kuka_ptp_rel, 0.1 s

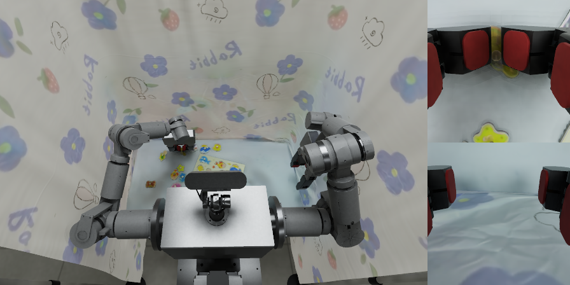R joints 59 108 -94 -100 24 -51 79, 313 -425 156, 2 1 -100, 100 3 2, 106. L joints -35 105 -134 74 51 57 -71, 581 224 8, 25 8 -96, 3 -100 -8, 2. Camera -193 -5 1245, 55 1 -83, -1 -100 -2

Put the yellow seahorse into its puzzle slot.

L: PTP_REL {A1 0.78, A2 -1.25, A3 -1.88, A4 0.04, A5 2.53, A6 1.41, A7 -0.86}
L: GRIP(0.0)
